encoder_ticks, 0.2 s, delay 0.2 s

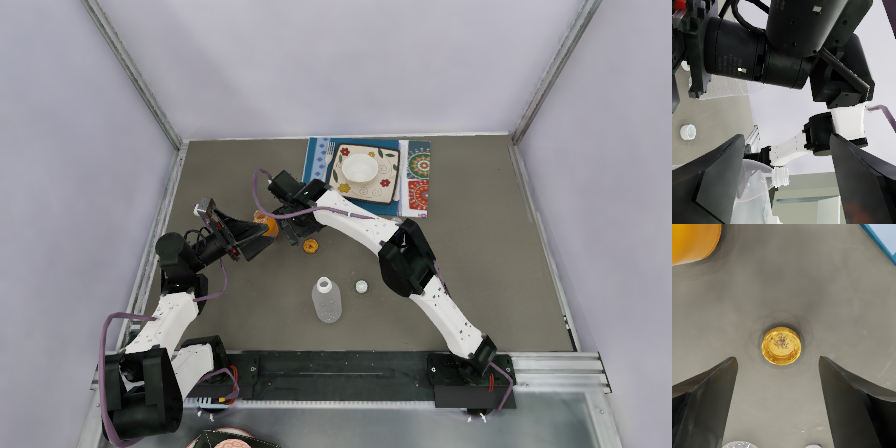R joints 51 139 128 -56 6 15, 346 101 67, 31 23 -92, 57 -82 -1, 67. L joints 8 59 19 43 61 -84, 257 172 237, 59 -80 2, -12 -6 99, 71. Camera -141 -25 964, 50 4 -87, 1 -100 -4
2627,3633,3508,1406,2119,2214,67,2135,2720,2265,2534,2744,1087,71

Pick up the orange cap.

2626,3641,3486,1409,2123,2212,67,2127,2716,2262,2524,2761,1097,71
